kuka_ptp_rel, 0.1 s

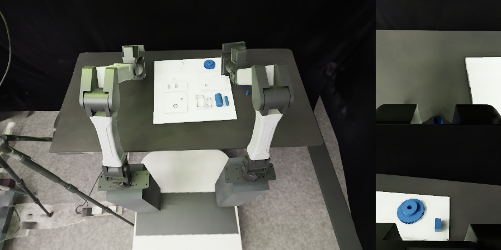R joints 3 112 62 20 -2 -1, 511 -222 55, 86 8 -50, 9 -100 0, 30. L joints -6 120 78 -3 -4 -3, 516 203 24, 71 -1 -70, -2 -100 0, 10. Camera -192 2 830, 46 -2 -89, -6 -100 -1

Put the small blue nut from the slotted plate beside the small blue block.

R: GRIP(29.7)
L: PTP_REL {A1 -0.02, A2 0.01, A3 -0.07, A4 0.16, A5 -0.02, A6 -0.01}
L: GRIP(0.0)
